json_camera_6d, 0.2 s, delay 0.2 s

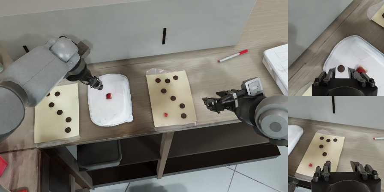R 219 2 869, -26 -14 96, 92 -35 20, 53. L -177 -45 1029, 22 23 95, 76 57 -32, 35. Camera 916, 0 -48 -88
{"right": {"position": [0.219, 0.002, 0.869], "rotation": [-0.309, -0.926, -0.218, 0.915, -0.352, 0.197], "gripper": 0.053}, "left": {"position": [-0.177, -0.045, 1.029], "rotation": [0.614, -0.788, 0.048, 0.758, 0.572, -0.315], "gripper": 0.035}}

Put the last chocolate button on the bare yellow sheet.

{"right": {"position": [0.220, 0.002, 0.869], "rotation": [-0.309, -0.926, -0.218, 0.915, -0.352, 0.198], "gripper": 0.053}, "left": {"position": [-0.177, -0.035, 1.048], "rotation": [0.614, -0.788, 0.047, 0.758, 0.571, -0.316], "gripper": 0.036}}
